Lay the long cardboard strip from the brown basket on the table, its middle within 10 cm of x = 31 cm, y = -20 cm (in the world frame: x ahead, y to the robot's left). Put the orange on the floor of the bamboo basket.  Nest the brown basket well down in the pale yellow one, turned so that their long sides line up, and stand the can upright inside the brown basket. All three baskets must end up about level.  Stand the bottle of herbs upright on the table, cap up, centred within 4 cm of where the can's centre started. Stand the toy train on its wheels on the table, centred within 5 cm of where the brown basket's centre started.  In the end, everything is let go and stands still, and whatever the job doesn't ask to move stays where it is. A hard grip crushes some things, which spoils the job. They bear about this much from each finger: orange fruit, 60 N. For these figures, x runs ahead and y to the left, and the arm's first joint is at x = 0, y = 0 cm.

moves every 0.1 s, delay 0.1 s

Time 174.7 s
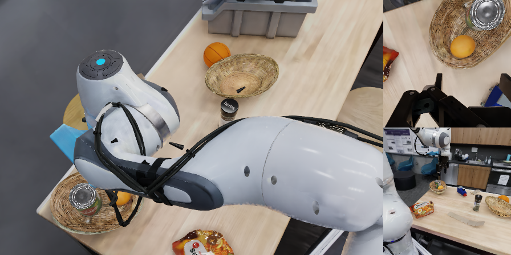C560 R459703338494600495433500574079e559609276

R481531498502504496500
R487523502501503497500
R490520503501503498500
R491517502502502498500
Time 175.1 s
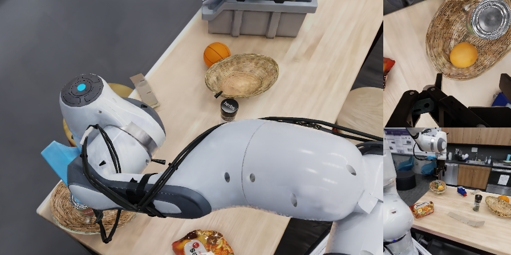C560 R455711336498600498435500576079e556610280

R492515502502502499500
R493514500
R493514500
R494513500502501498500
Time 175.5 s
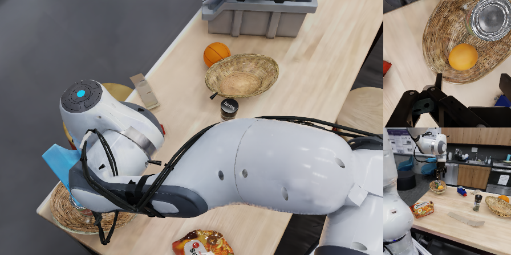C560 R455715337498600498436500577079e555610282

R494513500
R493513500
R493510500
R493508501
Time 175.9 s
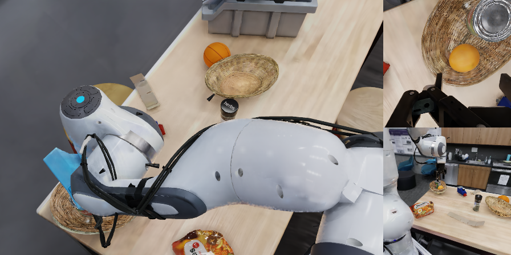C560 R455718337499600499436500577079e554611282

R494505501
R494504501
R494503501
R494503501
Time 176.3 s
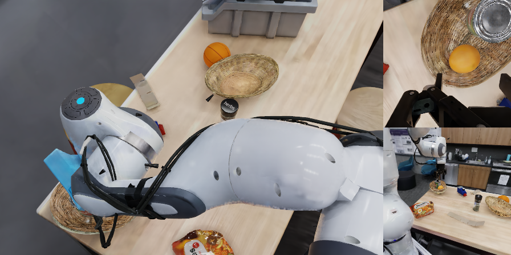C560 R455719337499600499436500577079e554611283

R494503500
R495502501
R495500501
R496498502
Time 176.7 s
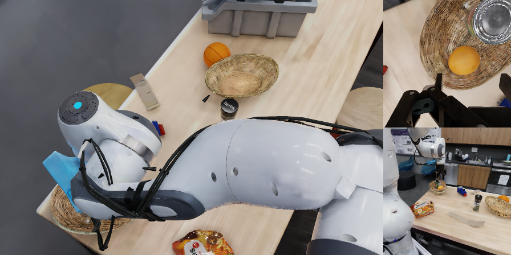C560 R454720336500600500437500577079e553611284

R497498502
R499498501
hold
R502499500
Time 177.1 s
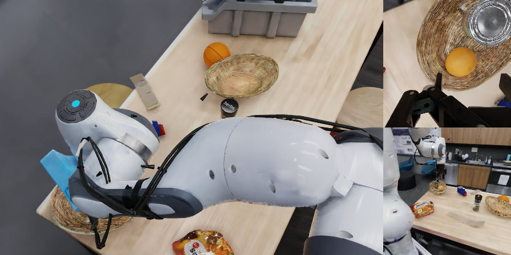C560 R453719337499600500437499577079e553611284

R502500499
R503500499
R503500499
R503500499
R502500500
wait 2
